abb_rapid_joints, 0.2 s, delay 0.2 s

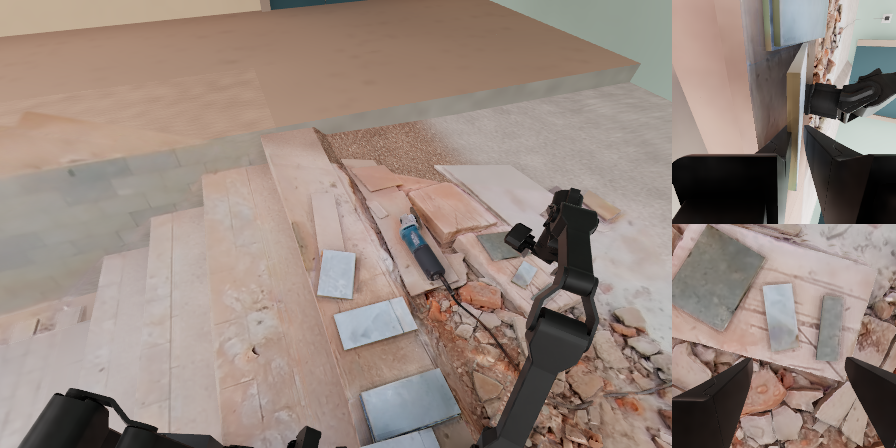R joints -26 131 123 -63 6 19, 461 -551 113, 24 -24 -94, -72 -69 -1, 69. L joints -96 91 23 40 -14 -101, -4 -77 64, 14 -88 -45, 13 -44 89, 7. Camera -84 -51 828, 69 3 -73, 4 -100 -1
T_ROB_R: MoveAbsJ [-25.9,131.1,123.1,-62.8,6.4,19.3], vmax, fine, tool0;
T_ROB_R: g_MoveTo 69.1;
T_ROB_L: MoveAbsJ [-96.4,90.5,23.0,39.9,-13.8,-100.6], vmax, fine, tool0;
T_ROB_L: g_MoveTo 6.9;

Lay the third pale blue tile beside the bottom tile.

T_ROB_R: g_MoveTo 69.9;
T_ROB_L: MoveAbsJ [-96.8,96.9,20.0,47.6,-13.6,-101.2], vmax, fine, tool0;
T_ROB_L: g_MoveTo 1.3;
